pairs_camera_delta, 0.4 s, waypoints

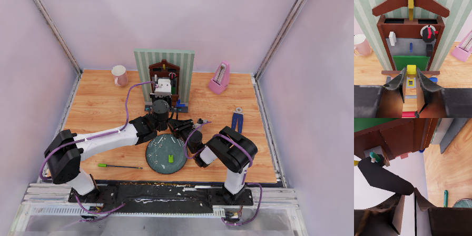R -35 14 904, -48 -73 50, -3 58 81, 13. L -56 -109 797, 3 -83 55, 100 4 0, 15. Camera 917, 2 -50 -86

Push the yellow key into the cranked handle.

R: position x=+0 y=-7 z=+0 rotation rx=+0.4 ry=-0.2 rz=+0.5 grip=-13 | L: position x=+0 y=+0 z=+1 rotation rx=+0.1 ry=+0.2 rz=-0.1 grip=-15
